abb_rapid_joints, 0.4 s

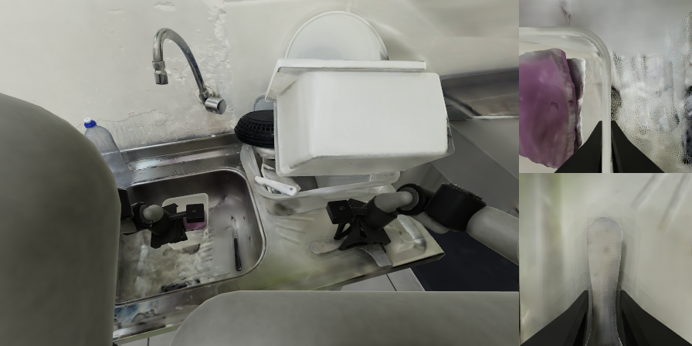R joints 10 69 -12 -143 -8 24 -71, 353 -126 40, -11 48 -87, 99 17 -3, 25. L joints -44 61 -79 -86 14 6 -29, 415 270 -50, 14 -31 -94, -98 -19 -9, 6. Torso joints 709. Base. Camera 62 61 577, 69 0 -73, 0 -100 0
T_ROB_R: MoveAbsJ [10.2,69.3,-11.9,-142.6,-7.8,23.9,-70.7], vmax, fine, tool0;
T_ROB_R: g_MoveTo 25.2;
T_ROB_L: MoveAbsJ [-44.4,60.7,-79.3,-85.9,14.3,6.1,-29.0], vmax, fine, tool0;
T_ROB_L: g_MoveTo 5.9;
Set_torso [709.1];
Set_base [0.0,0.0,0.0];

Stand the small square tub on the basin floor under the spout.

T_ROB_R: MoveAbsJ [4.2,60.0,-24.0,-140.3,-21.8,26.6,-73.4], vmax, fine, tool0;
T_ROB_R: g_MoveTo 0.0;
T_ROB_L: MoveAbsJ [-43.6,60.3,-79.0,-85.4,14.0,5.4,-28.2], vmax, fine, tool0;
T_ROB_L: g_MoveTo 0.0;
Set_base [0.0,0.0,0.1];
